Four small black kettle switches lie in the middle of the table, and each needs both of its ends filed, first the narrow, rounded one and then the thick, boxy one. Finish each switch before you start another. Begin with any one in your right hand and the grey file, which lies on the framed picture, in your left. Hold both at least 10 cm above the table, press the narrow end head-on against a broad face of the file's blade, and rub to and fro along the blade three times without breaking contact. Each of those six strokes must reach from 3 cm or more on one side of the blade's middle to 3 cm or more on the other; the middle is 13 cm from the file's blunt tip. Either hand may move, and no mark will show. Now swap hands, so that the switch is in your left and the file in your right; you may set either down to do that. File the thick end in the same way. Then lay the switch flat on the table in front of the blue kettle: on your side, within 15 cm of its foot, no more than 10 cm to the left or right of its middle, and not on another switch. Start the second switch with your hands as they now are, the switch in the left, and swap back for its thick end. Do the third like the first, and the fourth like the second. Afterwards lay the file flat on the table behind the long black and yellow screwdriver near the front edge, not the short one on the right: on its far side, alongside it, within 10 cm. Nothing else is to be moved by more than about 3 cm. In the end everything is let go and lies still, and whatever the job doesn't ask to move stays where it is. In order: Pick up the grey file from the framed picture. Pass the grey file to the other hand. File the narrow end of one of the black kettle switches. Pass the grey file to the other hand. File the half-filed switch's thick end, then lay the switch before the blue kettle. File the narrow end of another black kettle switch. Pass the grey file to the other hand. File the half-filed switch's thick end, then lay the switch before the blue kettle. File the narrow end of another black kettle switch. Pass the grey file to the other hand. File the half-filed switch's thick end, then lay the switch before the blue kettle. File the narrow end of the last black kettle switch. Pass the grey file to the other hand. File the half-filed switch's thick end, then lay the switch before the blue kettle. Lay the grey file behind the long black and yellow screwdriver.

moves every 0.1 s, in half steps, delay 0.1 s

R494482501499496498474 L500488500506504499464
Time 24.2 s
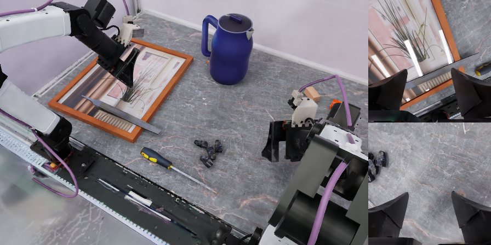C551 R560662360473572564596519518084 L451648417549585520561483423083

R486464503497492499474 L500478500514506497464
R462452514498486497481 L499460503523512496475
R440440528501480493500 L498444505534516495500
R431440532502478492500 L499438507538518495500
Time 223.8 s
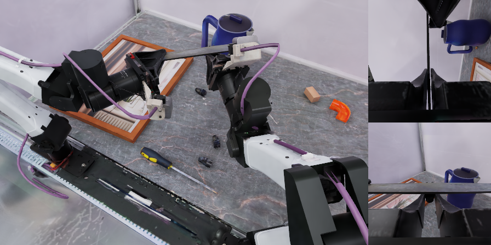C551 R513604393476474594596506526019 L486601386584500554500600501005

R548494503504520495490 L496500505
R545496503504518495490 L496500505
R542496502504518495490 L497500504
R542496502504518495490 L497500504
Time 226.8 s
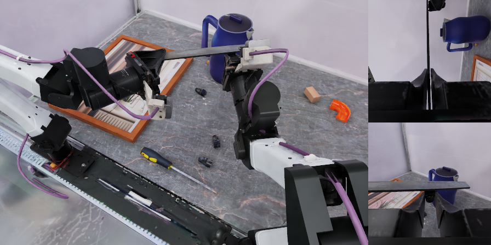C551 R524605393489473596599501512019 L486601386583504555494600503005

R485614515457494480490 L472428527497494483495
R482624521446494473490 L451430548496492477495
R480622522446492473490 L449430549495492475495
R479616528445490471490 L442430553496494472495
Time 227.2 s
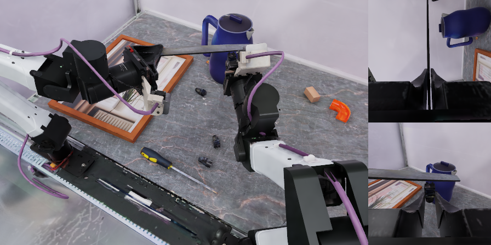C551 R525611393489480597599496510019 L482599390581508558488599503005

R475606530445488471490 L447442548498498476495
R475606532444488469490 L444452556497498479495
R474602523450488475490 L459460541498500480495
R473610522447486474490 L461464537499502482495
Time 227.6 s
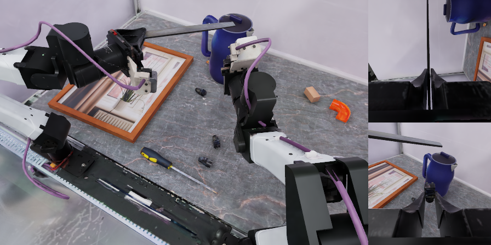C551 R525614397489492599599487510019 L472595401576506565491600501005

R472614520445484475490 L463466536499504482495
R468610525443482472490 L454466546501504481495
R470600516449482478490 L460460536502502478495
R469604515446480477490 L463454532503506476495
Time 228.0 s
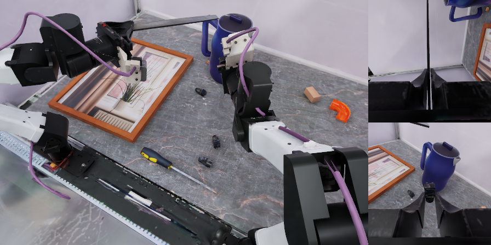C551 R526619401489505599597479512019 L464596410572508569489599499005

R467610514443478475490 L468452534504508477495
R466608517443478475490 L471452534504510477495
R466616517438476470490 L475448525507506476495
R465624515432472469490 L497442502509514475495
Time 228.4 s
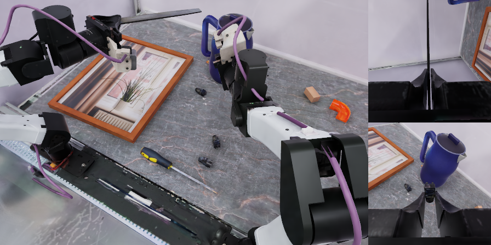C551 R526623405489518598594471516019 L455598419567511574488599495005

R463628516427468467490 L515436485512518473495
R462632514424466467490 L513436486512516473495
R462636505423464467490 L508434489512510473495
R462638498421462468490 L502434492512508473495
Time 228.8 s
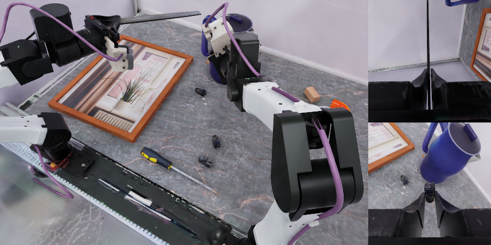C551 R525629413487538592588461528019 L455599419570513570488599494005

R464638493419460469490 L502432492512506473495
R464638488420458471490 L502432492514506472495
R463638482419458474490 L501432493515504473495
R463638475418456477490 L502434495514504476495
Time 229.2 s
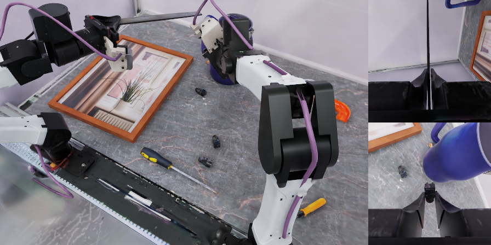C551 R524638421486559580577456546019 L456598418571512569489599494005

R464634465419456481490 L502440499513502479495
R466626455422460484490 L500450500511500483495
R466616443427462488490 L498458501510500485495
R466606434434466493490 L498466501508498489495
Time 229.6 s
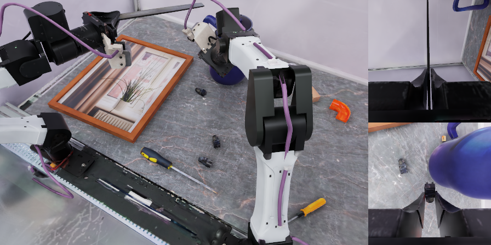C551 R523647427485575564565459563019 L456594418573506568495600497005

R469596432439470497490 L498474501505498493495
R468590431443474500490 L498484501
R466584434445476501490 L498490501
R466582434448476501490 L500496500
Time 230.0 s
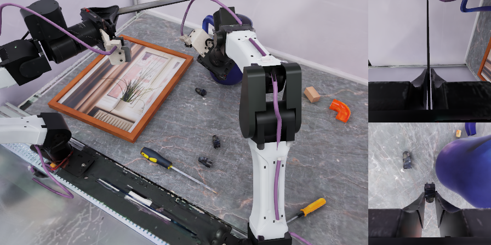C551 R523652427485584553558464573019 L456591418573500568499600500005

R468576433452480504490
R468574433455482505490
R466570434455482505490 L499504503
R466564439458484507490
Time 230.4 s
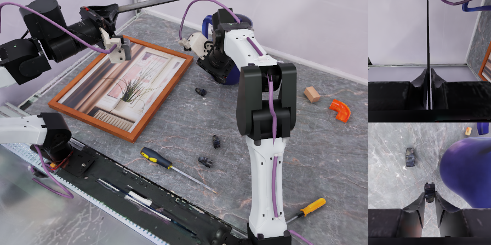C551 R524655426486587547554467578019 L456590418572500569500600500005

R467560441461486508490
R467560436461488508490
R465558437464488509490
R466556439464488509490
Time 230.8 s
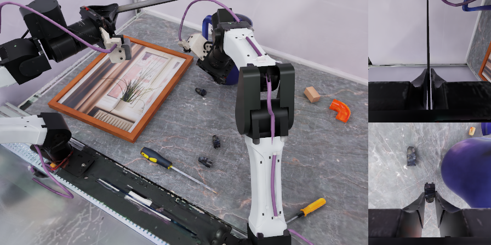C551 R523656426485589544552469579019 L456590418572500569500600500005

R471552443465490508490
R477540446471492505490 L500504500
R482522455479494503490
R489506463485496502490 L500504500
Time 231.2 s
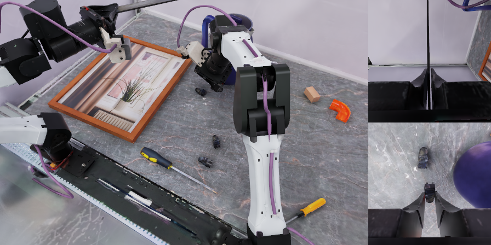C551 R521662422481592535550479584019 L456590418572500569500600500005

R496500472488498500490
R504500482493500499490
R506496490
R504494500
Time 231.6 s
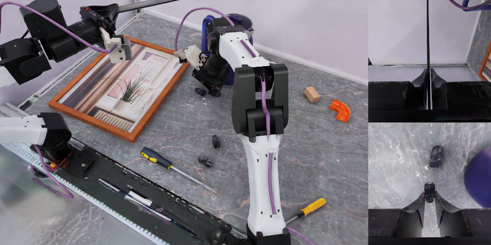C551 R519664418480594529549484586019 L456590418572500569500600500005

R505494502
R504494503
R504494503
R504494503
R504494503
R504494503
R504494503
R504494503
R504494503
R501494502
R501494502
R501496502
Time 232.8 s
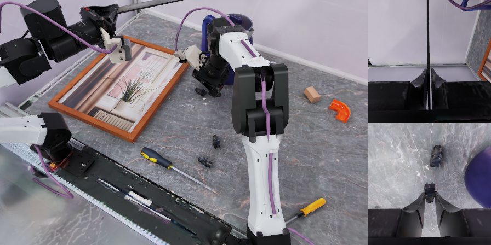C551 R519664418480594528549484586019 L456591418572501569499600500005

hold
R502508503
R503518505
R507528508
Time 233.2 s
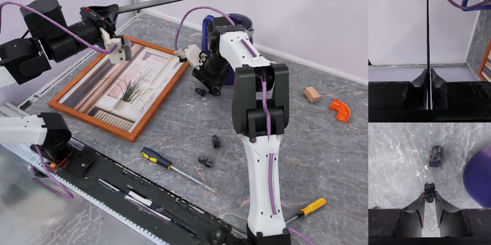C551 R519663419480593529549484586019 L456591418572501569499600500005

R508536510
R508540510
R510542510
R510542506
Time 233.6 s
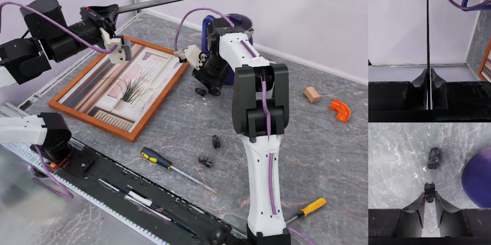C551 R519664420479593531548482586019 L456591418572501569499600500005

R512548505495502498490
R511554503492502498490
R511558503492502498490
R511560503490502499490
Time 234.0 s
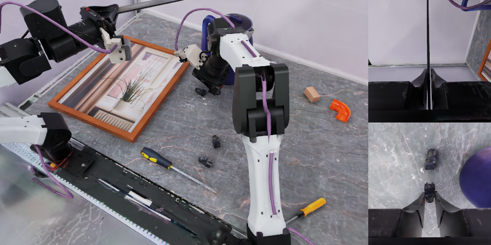C551 R519664421479592533548480585019 L456591418572501569499600500005

R511562503490502499490
R512562500490502499490
R511556499490502499490
R509550500490502499490
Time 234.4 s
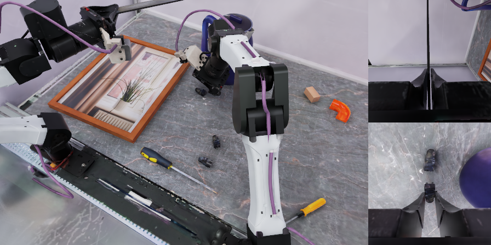C551 R520665422479592533549480585019 L456591418572501569499600500005

R510552497490500499490
R510550497490500499490
R508546498490502499490
R505530497493502499490
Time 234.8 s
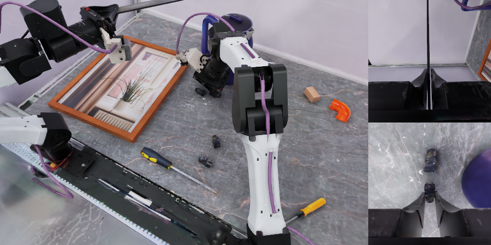C551 R520669421480593531549482586019 L456591418572501569499600500005

R500508500
R497490504
R497490504
R497490504
R499490503
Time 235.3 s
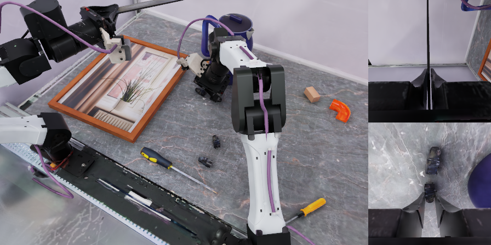C551 R521673421480594529549484586019 L456591418572501569499600500005

R498494501
hold
R498500497
R500502496
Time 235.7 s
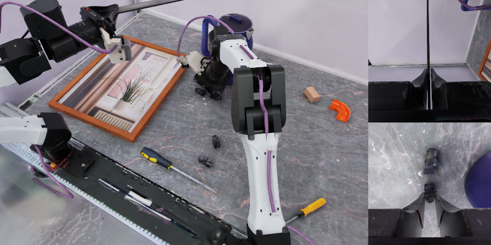C551 R521671422480593530549483586019 L456591418572501569499600500005

R500502496
R498502497
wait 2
R499502498500500500526
R501502497500500500526
R501502497500500500524
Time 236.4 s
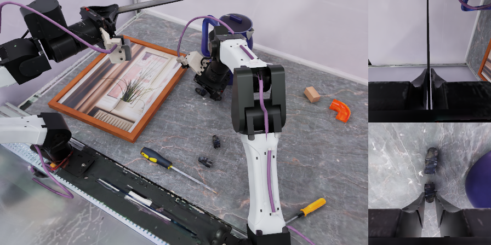C551 R521671422480594529549484586031 L456591418572501569499600500005

hold
hold
hold
hold
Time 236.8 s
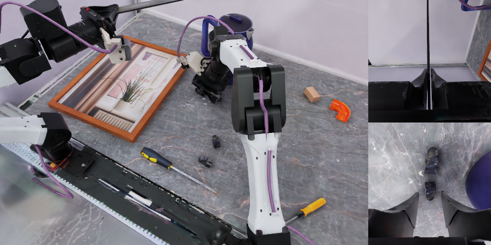C551 R521672421480594529549484586044 L456591418572501569499600500005

R499496503
R500492504
R498472505
R500452504
R496424493
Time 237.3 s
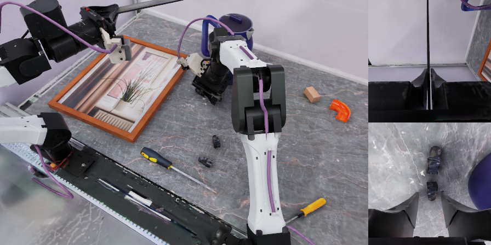C551 R521672421480594528549485586044 L456591418572501569499600500005

R495398482501500502500
R491410450
R487418427498500505500
R482432409
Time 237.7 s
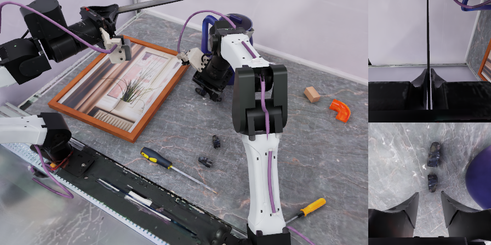C551 R521666417481595526550486586044 L456591418572501569499600500005

R473450410499498507500
R467472415500496509500
R463484417500496509500
R469488444502496508500
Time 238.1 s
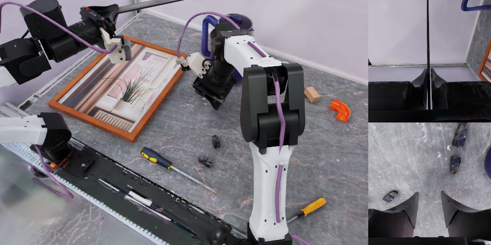C551 R520660402480595523550490586044 L456591418572501569499600500005

R470482446503498510500
R467480445503498510500
R467486420500498509500
R469482440500496509500
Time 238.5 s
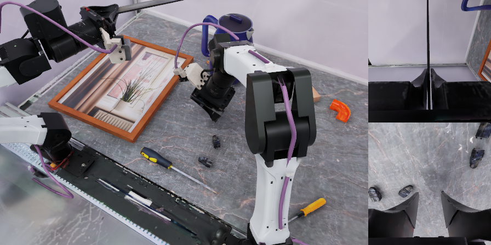C551 R519661391479596521550492586044 L456591418572501569499600500005

R467482441503498510500
R469484440501498511500
R469494414496498509500
R470490434498498508500
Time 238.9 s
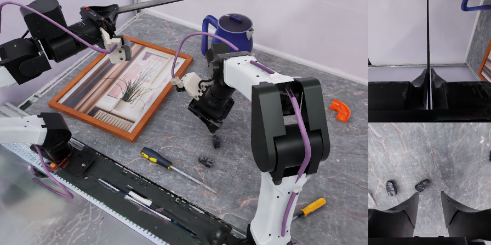C551 R516660380478595520550494586044 L456591418572501569499600500005

R471490443500498509500
R474496448500498509500
R474504441498498508500
R474502446498498508500
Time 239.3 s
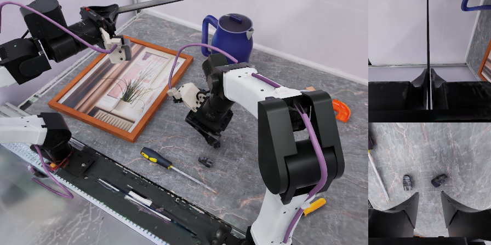C551 R514660370477595518550496586044 L456591418572501569499600500005

R475498459499498510500
R479496475499498507500
R482500480499498507500
R481506483499498507500
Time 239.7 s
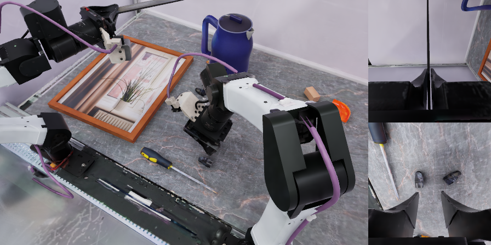C551 R513661363475595517550497586044 L456591418572501569499600500005

R482510480498498505500
R483508482498496505500
R482506485499496507500
R482504485499496507500
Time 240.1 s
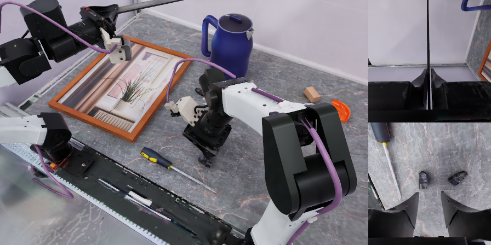C551 R512663361475596516551499586044 L456591418572501569499600500005

R483504486499498507500
R483498491501496506500
R484496495501496506500
R485494494501496506500
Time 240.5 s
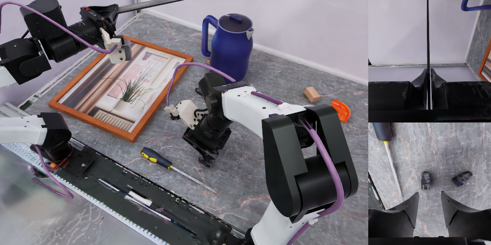C551 R512665359475595516551499586044 L456591418572501569499600500005

R486494496501496506500
R485494494500496504500
R488494495
R491496496
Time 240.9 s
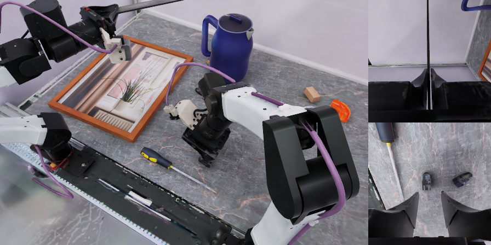C551 R511664359473595516550499587044 L456591418572501569499600500005

R496498497
hold
hold
hold
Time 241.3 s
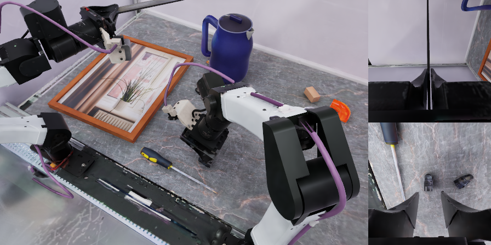C551 R510664359472595516549500587044 L456591418572501569499600500005

R499508498
R499516498
R496526497500502500500
R497534499
R497534502
R498532505
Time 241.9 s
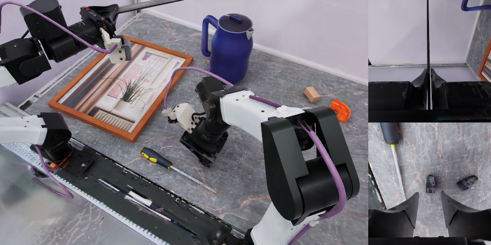C551 R510667358472595516550500587044 L456591418572501569499600500005

R498526505500502500500
R500528504
R500530504
R501536502
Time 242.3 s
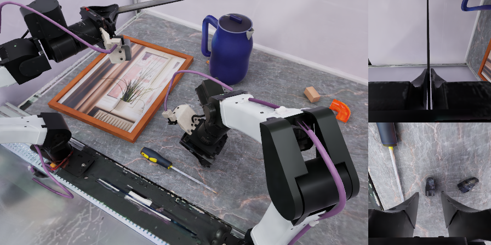C551 R509668358471594518550499587044 L456591418572501569499600500005

R500536500
R502530499
R501524502496502497500
R501520502
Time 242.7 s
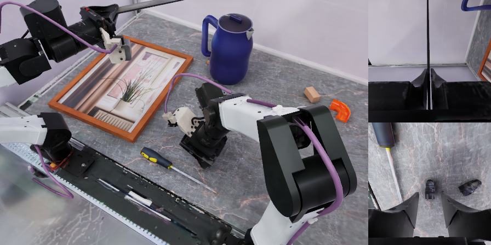C551 R509670358471594517550499586044 L456591418572501569499600500005

R502520499
R502520499
R502520499
R503518498
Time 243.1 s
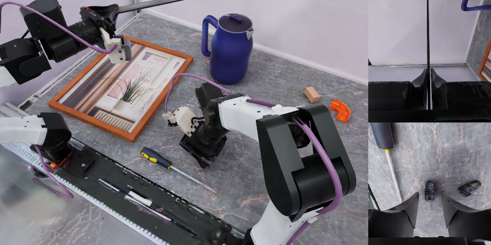C551 R509671359471594517551500586044 L456591418572501569499600500005

R503512498
R503504501
hold
hold
